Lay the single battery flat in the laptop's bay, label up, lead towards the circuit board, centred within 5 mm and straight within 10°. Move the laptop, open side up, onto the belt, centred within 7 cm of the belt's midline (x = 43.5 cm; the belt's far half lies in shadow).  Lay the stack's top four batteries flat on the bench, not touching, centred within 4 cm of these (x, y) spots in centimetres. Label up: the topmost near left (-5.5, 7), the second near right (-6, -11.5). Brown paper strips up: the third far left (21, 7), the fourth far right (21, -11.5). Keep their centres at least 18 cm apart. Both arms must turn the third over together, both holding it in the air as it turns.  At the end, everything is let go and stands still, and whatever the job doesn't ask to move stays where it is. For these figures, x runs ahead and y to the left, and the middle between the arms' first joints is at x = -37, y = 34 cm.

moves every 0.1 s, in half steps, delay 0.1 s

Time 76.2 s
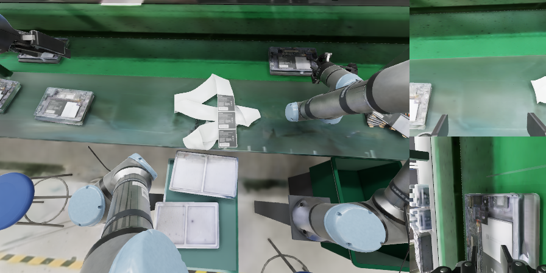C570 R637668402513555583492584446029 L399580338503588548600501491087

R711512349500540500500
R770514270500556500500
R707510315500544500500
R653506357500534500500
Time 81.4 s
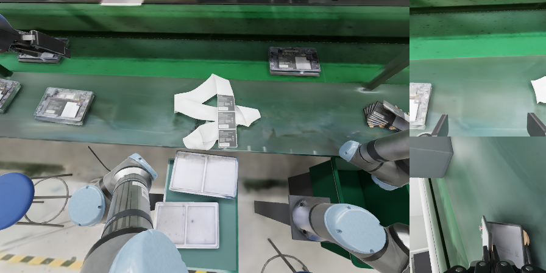C570 R717667322564548560465588467005 L399580338503588548600501491087

R502484501
R500492500
hold
hold
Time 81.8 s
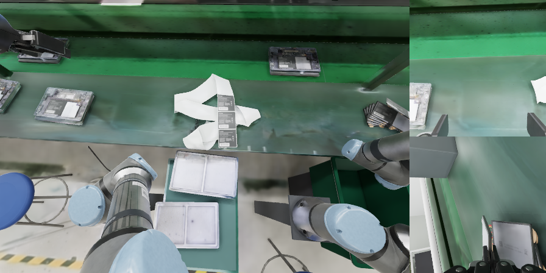C570 R717664322564548560465588467005 L399580338503588548600501491087

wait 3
R487500506496494501496
R449500524488476502496
R390500544473448502496
R321502557463418501496
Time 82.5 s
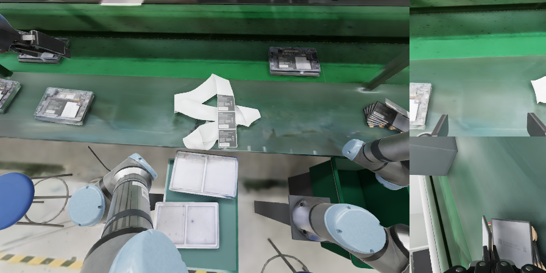C570 R714664323560550562467586462005 L399580338503588548600501491087

R256502556456390501496
R291500541465408500496
R258500522467396502496
R238496499471390502496
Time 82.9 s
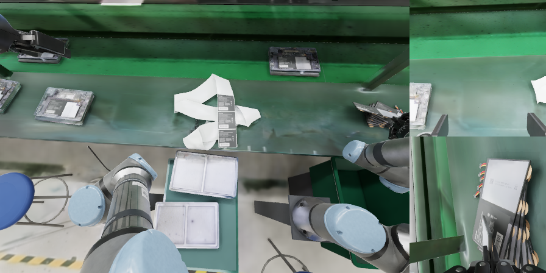C570 R689665330532562571487578438005 L399580338503588548600501491087

R288496492478412503496
R279494474483408505496
R298492464489416505496
R329492462491430505496
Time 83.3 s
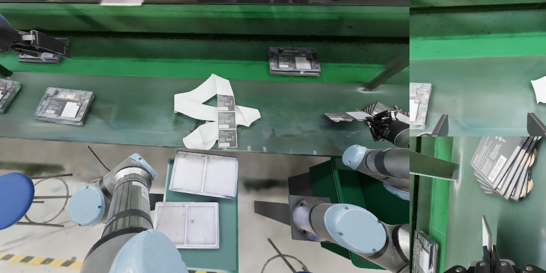C570 R661664329502569572512571431005 L399580338503588548600501491087

R378494471495450504496
R425496481499470502496
R461498489499484502496
R482500495500492500496
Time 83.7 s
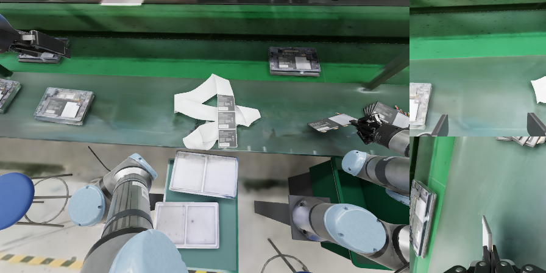C570 R647663325487571570525570433005 L399580338503588548600501491087

R491500499
R496500499
hold
hold
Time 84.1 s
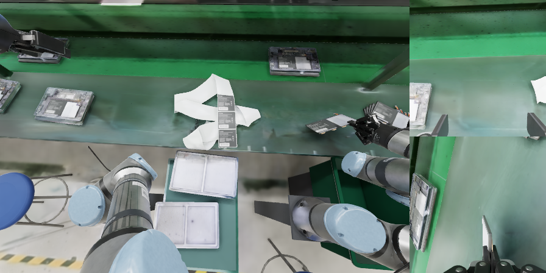C570 R646663325486571569526570434005 L399580338503588548600501491087

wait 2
R483504507499492502496
R436514522499470504496
R365528537499440509496
R291536548500408513496
R230540541504382520496
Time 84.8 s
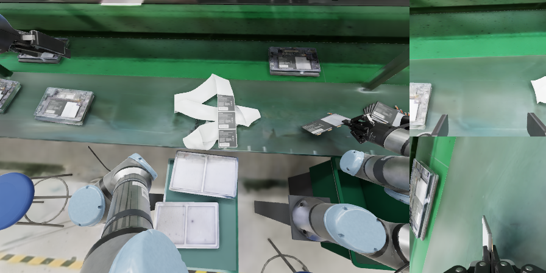C570 R636665328474571566535571438005 L399580338503588548600501491087

R275530530503402516496
R259524511506396521496
R264516493510398524496
R273510482511402528496
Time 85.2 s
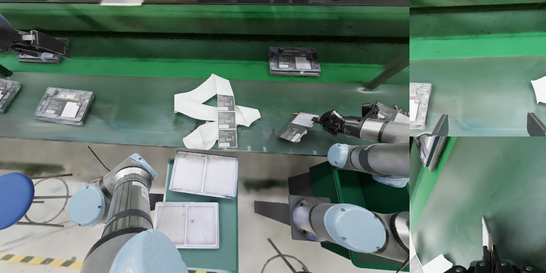C570 R606669331442566547553575460005 L399580338503588548600501491087

R313504478510420526496
R371502481508446519496
R423500488504468511496
R460500493502484506496
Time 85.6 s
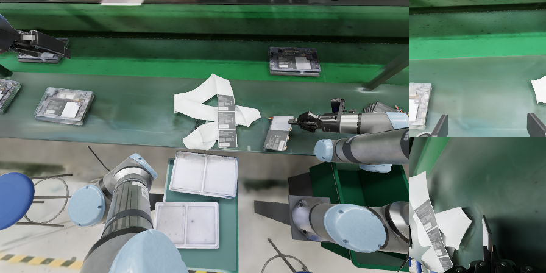C570 R584670328424558528555581480005 L399580338503588548600501491087

R482500497501492504496
R492500500
hold
hold
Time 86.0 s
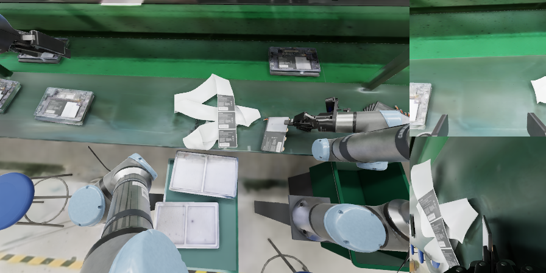C570 R582670328422557526554582482005 L399580338503588548600501491087

hold
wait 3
R502506499
R502512499
R502518499
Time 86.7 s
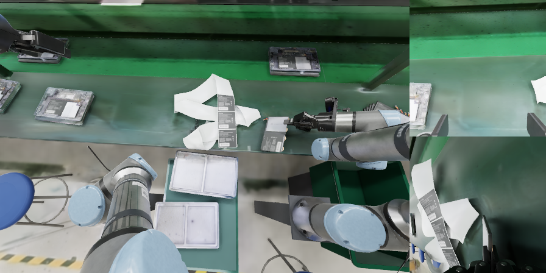C570 R582670328422557526554582482005 L399580338503588548600501491087

R502524499
R501520498499500498519
R501514498499500498519
R501508498500500500519
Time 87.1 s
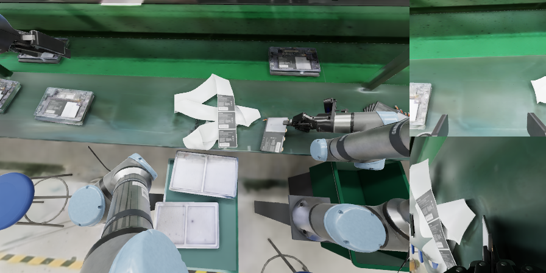C570 R582672328422557526554582482005 L399580338503588548600501491087

R499506498500500500519
R499504498500500500507
hold
hold
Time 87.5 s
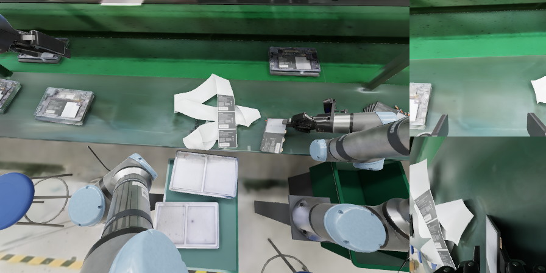C570 R582673328422557526554582482024 L399580338503588548600501491087

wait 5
R504508499
R510518497
R513526496
R515532495
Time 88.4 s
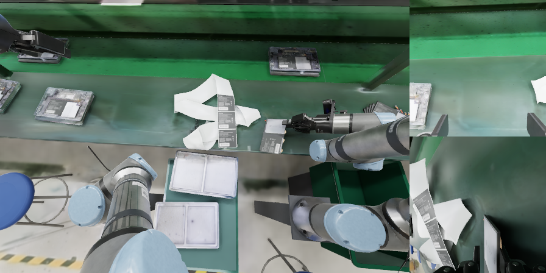C570 R583674328422557526554582482024 L399580338503588548600501491087

R515534495
R515534495
R521528494
R525520494
